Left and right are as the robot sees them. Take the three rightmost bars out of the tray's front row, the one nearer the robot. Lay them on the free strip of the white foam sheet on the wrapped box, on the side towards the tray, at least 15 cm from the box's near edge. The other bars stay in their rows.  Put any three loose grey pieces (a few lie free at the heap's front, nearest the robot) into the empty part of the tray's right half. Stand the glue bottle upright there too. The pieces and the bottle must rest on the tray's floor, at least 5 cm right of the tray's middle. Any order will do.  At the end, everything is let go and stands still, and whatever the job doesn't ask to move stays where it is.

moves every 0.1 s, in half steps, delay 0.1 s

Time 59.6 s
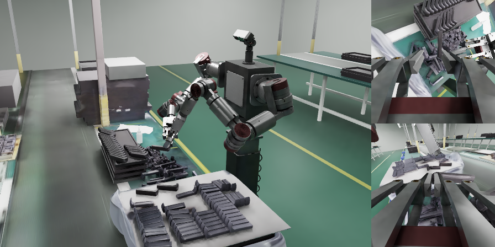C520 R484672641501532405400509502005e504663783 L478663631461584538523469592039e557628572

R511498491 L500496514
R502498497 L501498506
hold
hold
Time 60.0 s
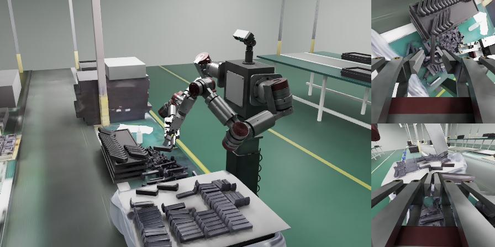C520 R485672639502532405400509501005e504662782 L478663632461583539523468592039e556628573

hold
L494510505500502503500
L489518509
L485534514502504501500
L480542520503506502500
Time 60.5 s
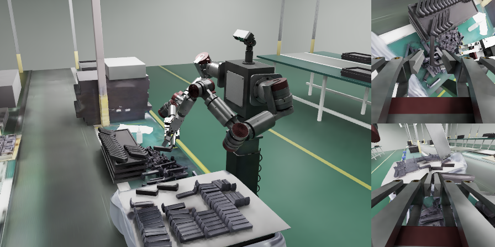C520 R485672639502532405400509501005e504662782 L476665634460583540525468591039e556629574

L482544522
L484540518
L488528513
L493520510
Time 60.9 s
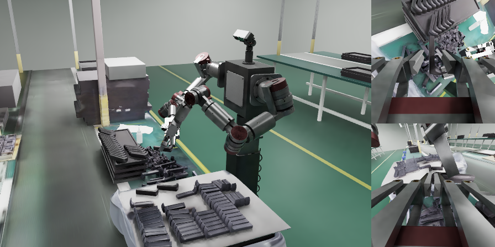C520 R485672639502532405400509501005e504662782 L473672637461582542527466590039e556633576

L497510505500500500460
L499504502500500500460
L500502500500500500472
L502500501500500500487
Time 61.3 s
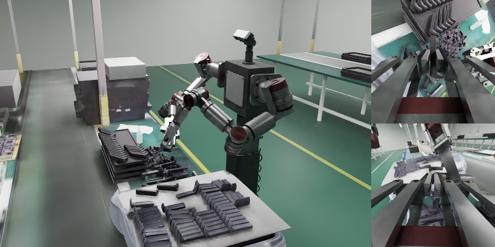C520 R485672639502532405400509501005e504662782 L472674638461582542527467590013e556634577

L502500501500500500488
L500500500500500500488
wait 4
R500500500500500500520
R502500501500500500520
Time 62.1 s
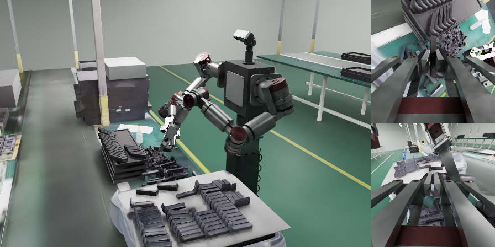C520 R485672639502532405400509501007e504662782 L472674638461582542527467590012e556634577

R502500501500500500516
R500500503
R500496514 L506500487497500500490
R500490527 L513500478494498501490
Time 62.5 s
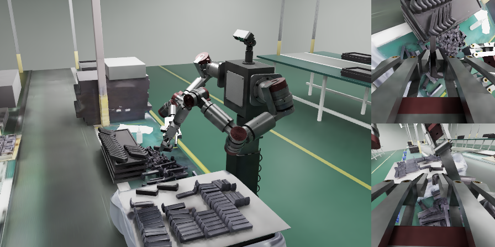C520 R486671640502532405400509500023e504663783 L472674638461582542528467590012e556634576

R496490561503504500500 L530502450489496502490
R492490590506506499500 L545502426486496502490
R484508602520518497512 L560502403482494502490
R480520604529528494512 L568504391479494502490
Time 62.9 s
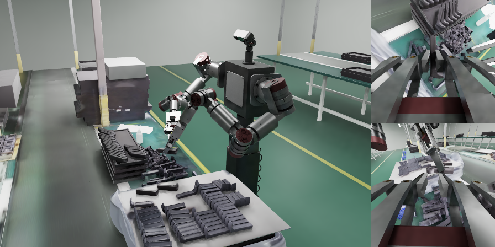C520 R485670656498538407401513508026e503667791 L481674625458585533526476594012e564634569

R480518604530530496516 L568504387478494504490
R482520605531530495510 L568504387478492504490
R483520603532530493515 L568508391478492504490
R483518603530530492511 L564512396478494504490
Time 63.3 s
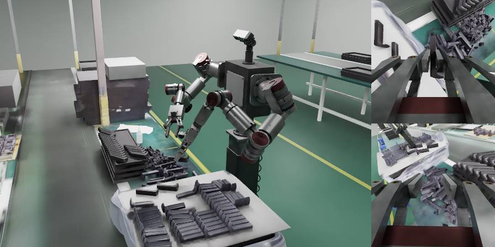C520 R482675678481559421406513533044e502667793 L494675604454587518522492597012e578633559

R484514602529528491515 L549526417484496501490
R484514602529528491510 L535540434491496499490
R484514602530530492515 L519556460
R485512600530530492511 L507566476
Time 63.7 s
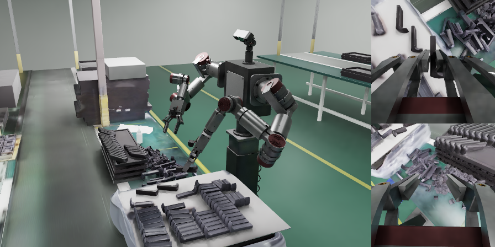C520 R479678697472574439415511552059e500663789 L501681591453588510520500598012e589633554

R486512596527528493515 L504558488
R487512591527528493510e495478472 L505546493
R487518570522522493511e503486478 L502532497
R491520547516518494507 L501526498
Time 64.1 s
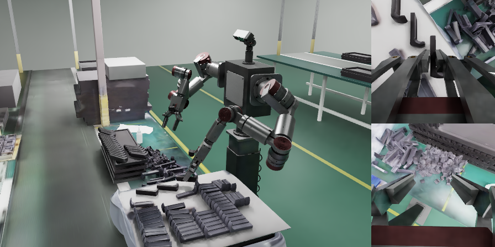C520 R476681716466586461428503570074e497659784 L502690588453588509519500598012e595636553

R485536524510510497505 L501514498
R482548502 L502506501
R485544497
R490534497
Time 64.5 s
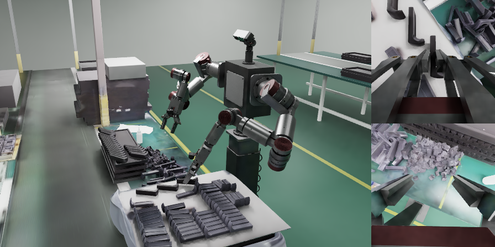C520 R473688719466588468432501574079e498660785 L502693588453588509519500598012e596637554

R494516498
R499506502
hold
hold
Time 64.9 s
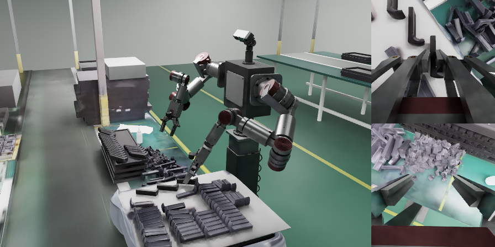C520 R472691719466589468432501574079e499662787 L502693588453588509519500598012e596637554

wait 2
R509504494499496502494 L501500498500500500520
R517508490499490502494 L501500498500500500520
R538518481496478502477 L500498500500500500518
R554524472495470504480
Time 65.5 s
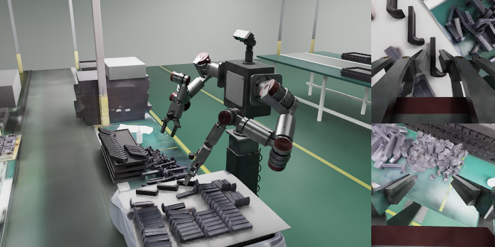C520 R475693717467588465428500570072e500663789 L502693588454588509519500598028e596637554

R555530471495466504467 L503490500
R550532472492464504479 L507482497
R533538474493474503485 L512458496
R517546476497486500500 L518440496
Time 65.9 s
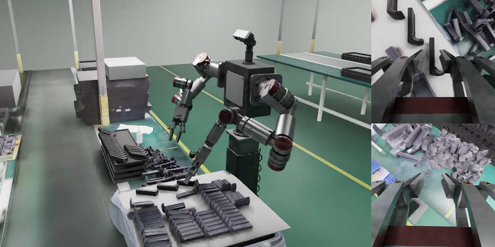C520 R485699710474584453413501549036e504669795 L503689588454588510520500598030e596635553

R504538481500492500500 L516438494
R498526486500494500500 L513444495
R497512493 L510460497
R500504500 L504474498
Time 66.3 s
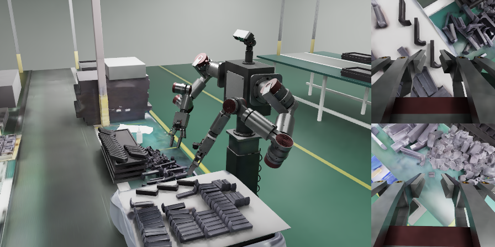C520 R486705707476584451411501545035e505671798 L507679588454588510520500598030e595632551

L501488498
L501494498
hold
hold
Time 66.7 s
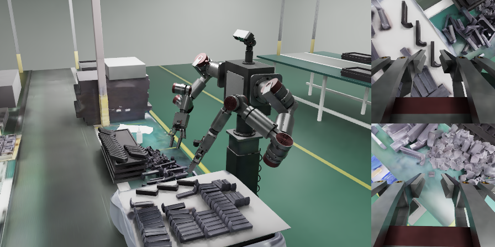C520 R486705707476584451411501545035e506671798 L507677587454588510520500598030e595631551

hold
R499498502500506500500
R496496502500512500500
R494492505500526500500
R490490510500538500500
R491486513500546503500
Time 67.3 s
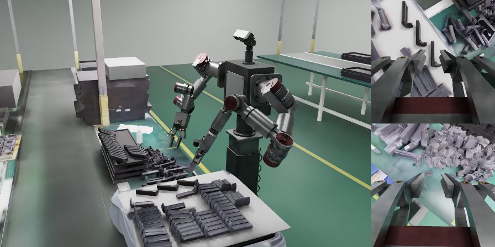C520 R484704709468584457421501561035e509671794 L507677587454588510520500598030e595631551

R490482515500554503500
R490482510500556500500
R490484510500554500500
R493488507499548502500e513472448
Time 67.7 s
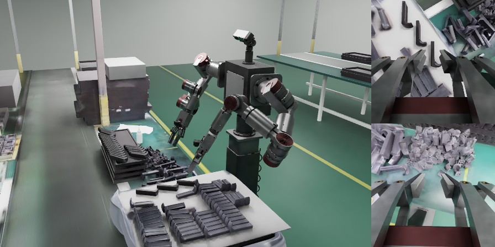C520 R481702713453584474452501588035e514668784 L507677587454588510520500598030e595631551

R494492505500544503500e505470452
R487494505502534501500
R487498505500526500500
R483512503500524500500
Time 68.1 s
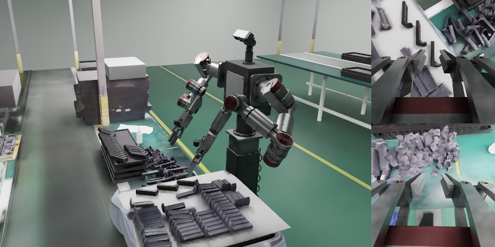C520 R479701714448584486475500597035e516664776 L507677587454588510520500598030e595631551

R481524499502522501500
R487520498500514500500
R491512499500508500500e488494496
R496506499e487494498
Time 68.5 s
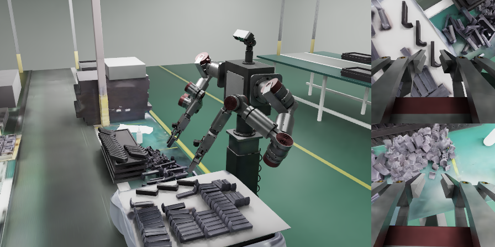C520 R476705714446584494489500599035e518663774 L507677587454588510520500598030e595631551

R496500499
hold
hold
R494508498500504500500
R490518497500510500500
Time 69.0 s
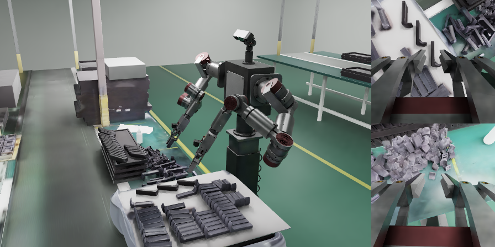C520 R475706714446584495491500600035e517662773 L507677587454588510520500598030e595631551

R482534494500512500500
R474546491500512500500
R476540495500506500500
R480532500e483502507
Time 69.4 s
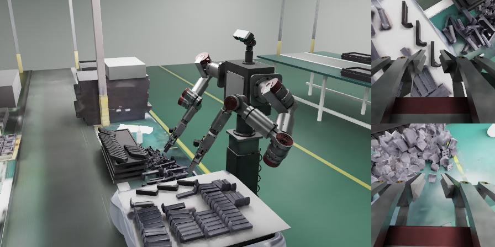C520 R470713713446584499499500600035e517662773 L507677587454588510520500598030e595631551

R483524500e481500509
R484520501
R493510500500500500465
R497504500500500500465
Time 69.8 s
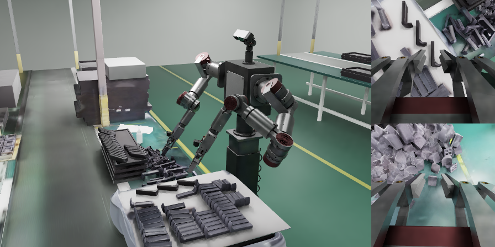C520 R468717713446584499499500600029e515662774 L507677587454588510520500598030e595631551

R500500500500500500477
R500500500500500500486
R500500500500500500486
R500500500500500500486
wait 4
R503486500
R507472500
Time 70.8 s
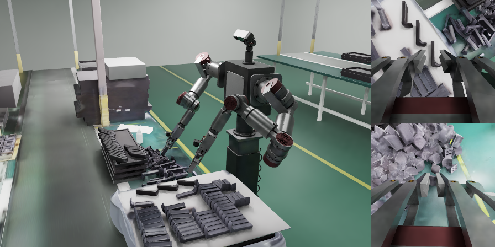C520 R468717713446584499499500600014e515662774 L507677587454588510520500598030e595631551

R510446500
R512424501
R489422505499492502490
R467430511499484502490
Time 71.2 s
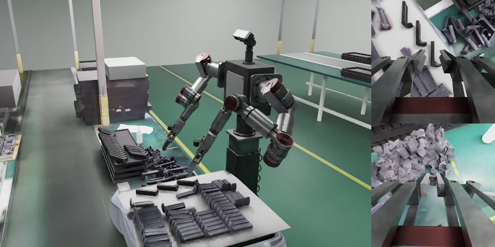C520 R469704714446584498496500600014e510659773 L507677587454588510520500598030e595631551

R434442527499476502490
R412450533498470499490
R401454540498470499490
R399454541499468502490
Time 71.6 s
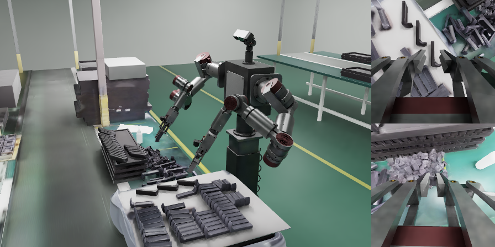C520 R454693719449585486473500596014e498657782 L507677587454588510520500598030e595631551

R399454541499468502490
R399456541497468500490
R401464525497470500490e458482549
R404472515500474500490e468478531
